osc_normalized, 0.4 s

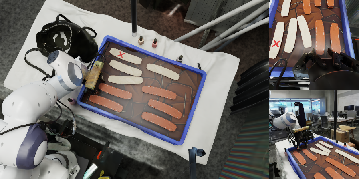R 443 -62 81, 0 -50 -87, -100 1 0, 62. Camera 229 -324 1272, 21 7 -97, 33 -95 0

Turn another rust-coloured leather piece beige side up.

[-0.003, 0.001, -0.001, 0.000, 0.000, 0.000, -0.43]
